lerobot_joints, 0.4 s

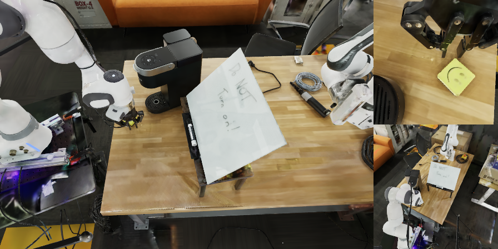R joints -6 25 -1 -149 1 175 85, 416 -58 22, 1 0 -100, -100 8 -1, 29. Camera 423 -711 952, 22 50 -84, 92 -40 0
{"j1.pos": -6.4, "j2.pos": 25.2, "j3.pos": -1.5, "j4.pos": -149.0, "j5.pos": 1.3, "j6.pos": 174.9, "j7.pos": 84.6, "grip.pos": 33}

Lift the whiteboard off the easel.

{"j1.pos": -14.3, "j2.pos": 8.1, "j3.pos": -1.7, "j4.pos": -144.0, "j5.pos": -6.1, "j6.pos": 149.2, "j7.pos": 58.3, "grip.pos": 46}
